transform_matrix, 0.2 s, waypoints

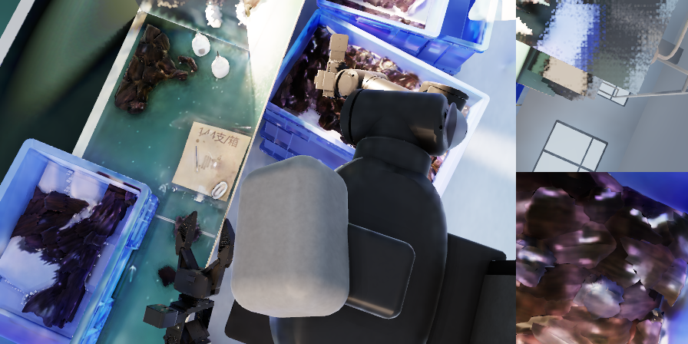R 117 -607 -207, 9 -43 -90, -98 -21 0, 21. L 256 -35 206, 14 -97 20, -91 -4 41, 73. Camera 129 35 1084, 7 -21 -98, -94 -33 0
right matrix: 0.186 -0.978 0.092 0.117 -0.880 -0.207 -0.427 -0.607 0.437 -0.001 -0.900 -0.207; gripper: 0.021
left matrix: 0.387 -0.912 0.139 0.256 0.241 -0.045 -0.969 -0.035 0.890 0.409 0.203 0.206; gripper: 0.073

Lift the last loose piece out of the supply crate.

right matrix: 0.193 -0.977 0.094 0.117 -0.875 -0.215 -0.434 -0.616 0.444 0.001 -0.896 -0.215; gripper: 0.020
left matrix: 0.389 -0.911 0.138 0.256 0.240 -0.044 -0.970 -0.035 0.889 0.410 0.202 0.206
